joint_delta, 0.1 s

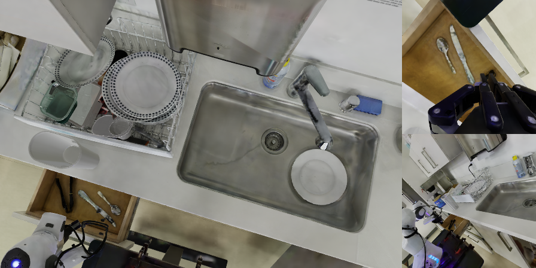R joints 79 18 -12 -154 32 180 -12, 221 362 22, 10 10 -99, -73 68 0, 10. Camera 465 -50 1077, 20 6 -98, 28 -96 0

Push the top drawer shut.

R850554253572484396828490
